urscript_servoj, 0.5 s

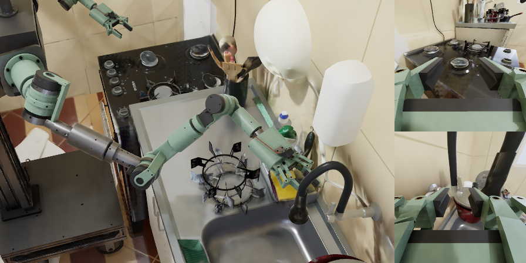R joints 149 -45 -82 -66 -29 77 39, 671 -927 329, 37 -91 -17, -92 -38 0, 34. L joints 107 38 -56 -98 -16 -30 -21, 396 387 -36, 55 -79 -26, -82 -57 -1, 60. Camera 147 -1614 1430, 20 65 -74, 96 -29 0
servoj([2.6047, -0.7880, -1.4268, -1.1487, -0.5011, 1.3407, 0.6868]) # right
rq_move(139) # right
servoj([1.8735, 0.6662, -0.9840, -1.7098, -0.2813, -0.5303, -0.3583]) # left
rq_move(54) # left

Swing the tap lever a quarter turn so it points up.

servoj([2.4122, -0.7882, -1.3480, -1.4941, -0.3545, 1.4849, 0.6007]) # right
rq_move(1) # right
rq_move(50) # left
